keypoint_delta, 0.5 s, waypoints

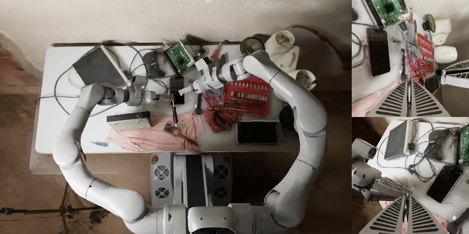R 27 1184 437, -65 76 -1, 65 56 52, 8. L -25 1252 423, 80 59 14, 60 -79 -9, 5. Camera 1406, 0 97 26, 100 0 0

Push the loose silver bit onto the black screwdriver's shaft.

R486543535482478524472475507 L500500500497504501503496500
